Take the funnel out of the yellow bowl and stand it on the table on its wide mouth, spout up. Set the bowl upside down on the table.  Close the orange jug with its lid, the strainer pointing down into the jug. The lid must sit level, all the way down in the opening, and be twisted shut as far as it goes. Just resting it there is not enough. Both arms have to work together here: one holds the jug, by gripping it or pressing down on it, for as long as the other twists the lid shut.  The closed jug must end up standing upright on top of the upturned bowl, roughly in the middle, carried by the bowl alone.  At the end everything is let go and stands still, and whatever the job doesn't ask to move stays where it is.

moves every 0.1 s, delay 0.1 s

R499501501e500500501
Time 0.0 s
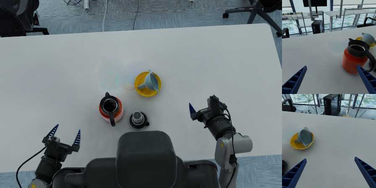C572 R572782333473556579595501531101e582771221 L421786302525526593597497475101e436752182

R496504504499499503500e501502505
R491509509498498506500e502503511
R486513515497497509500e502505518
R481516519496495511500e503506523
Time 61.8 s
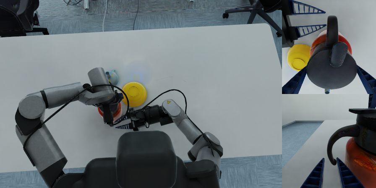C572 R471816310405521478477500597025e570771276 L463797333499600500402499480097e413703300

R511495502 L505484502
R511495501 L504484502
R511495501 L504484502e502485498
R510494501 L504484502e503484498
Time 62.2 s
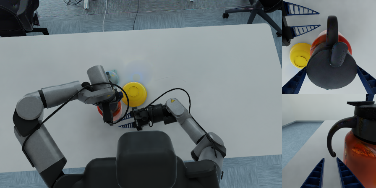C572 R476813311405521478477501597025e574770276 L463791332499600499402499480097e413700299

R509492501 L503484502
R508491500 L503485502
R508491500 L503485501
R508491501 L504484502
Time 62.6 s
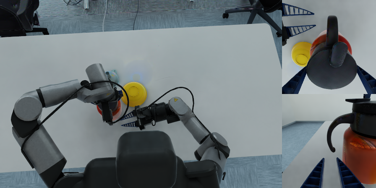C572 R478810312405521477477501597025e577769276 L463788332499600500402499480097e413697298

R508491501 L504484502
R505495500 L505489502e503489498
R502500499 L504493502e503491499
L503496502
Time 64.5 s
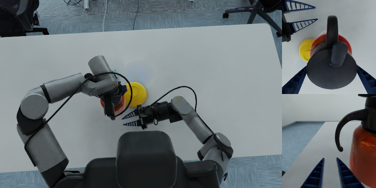C572 R480807312405521478477501597025e579768276 L469783340500600499400500491097e420695301

L524502526499512501490e536508511
L526501526500513500490e538508510
L528500524500513500490e538508507
L527500522500513500490e538509505
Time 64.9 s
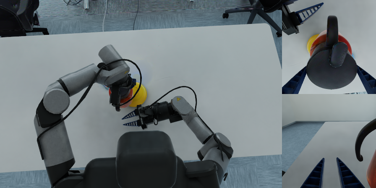C572 R480807312405521478477501597025e579768276 L479784351500600498401500511097e435698306

L526500518501512499490e535509503
L523499515501511499490e530507501
L519499511501509499490e526507499
L514499508501506500490e520505499
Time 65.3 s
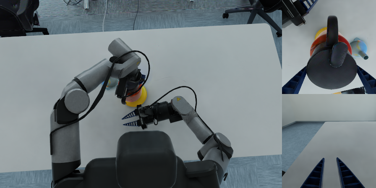C572 R480807312405521478477501597025e579768276 L491783358502600499405502530097e449701307

L507500505500504500490e513504499
L502500502e505501500
hold
L498500501
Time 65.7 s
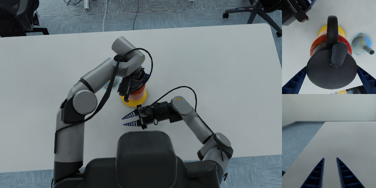C572 R480807312405521478477501597025e579768276 L493783359502600499406502534097e453702307

hold
hold
hold
hold
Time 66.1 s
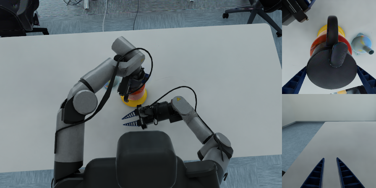C572 R480807312405521478477501597025e579768276 L493783360502600499406502534097e453703307

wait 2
L500504500
L500508500
L500510499
L499509499
L499508499
L500508500
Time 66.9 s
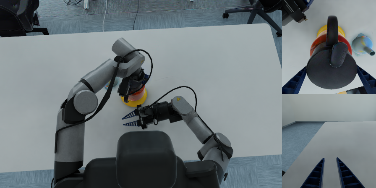C572 R480807312405521478477501597025e579768276 L493786360502600500406502534097e453704307

L500506499
L500503500
L499502500500500501514
L499502500500500501505
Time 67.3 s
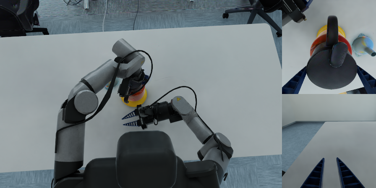C572 R480807312405521478477501597025e579768276 L493787360501600499406502534097e453704307

hold
L499502499
L499502499
L499502499
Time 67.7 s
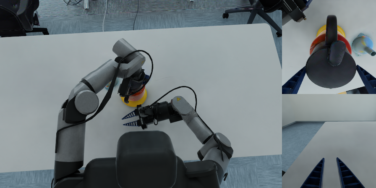C572 R480807312405521478477501597025e579768276 L493787360501600500406501534100e454704307

L499496499
L499491499
L500486500
L501484500
L502484500
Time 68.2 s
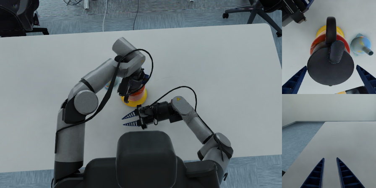C572 R480807312405521478477501597025e579768276 L492784359500600499406500534101e454703307

L502484500
L502484500
L501484501
L502485501
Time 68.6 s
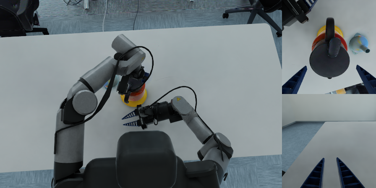C572 R480807312405521478477501597025e579768276 L492778359500600499406500534101e454699306

L502485501e503488497
L502490500e502490497
L500495502
L501498500
